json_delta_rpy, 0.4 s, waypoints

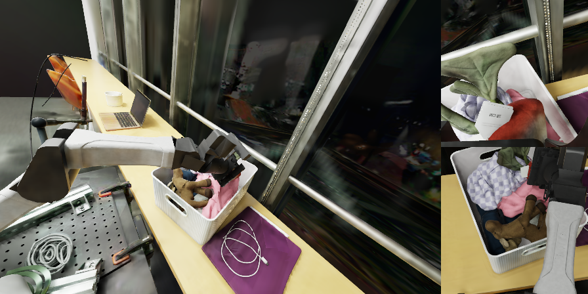R 643 -78 194, 86 20 -46, 7 -96 -28, 52. Camera 300 -398 566, 59 65 -49, 80 -56 21

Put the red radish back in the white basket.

{"arm": {"position": {"x": 1.0, "y": -4.3, "z": -10.9}, "rotation": {"roll": -0.2, "pitch": 0.6, "yaw": 0.3}, "grip": 0.17}}
